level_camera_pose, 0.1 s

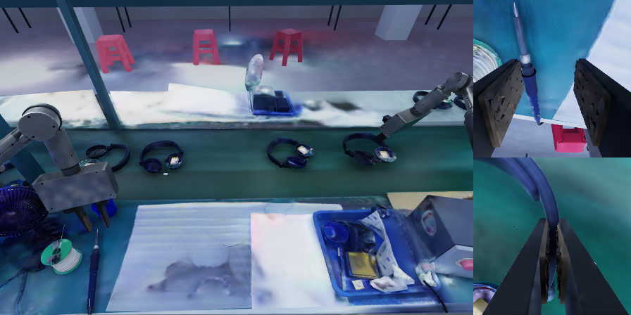R 565 551 706, -18 93 32, 87 0 49, 4. L -372 536 323, 8 96 -26, 95 0 31, 36. Base. Camera 623, 0 68 74, 100 0 0
R641638427482593532587500549004 L407634331508596474595500531036 B500500500

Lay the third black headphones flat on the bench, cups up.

R641637427482593532587500549000
